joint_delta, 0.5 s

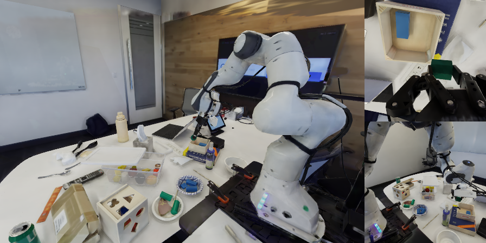R joints -40 37 17 -117 14 162 -73, 592 -219 178, 26 15 -95, -53 85 -1, 43. Camera -94 563 658, 68 -65 -34, -68 -73 3

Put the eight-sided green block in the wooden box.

R482566506591520499519460
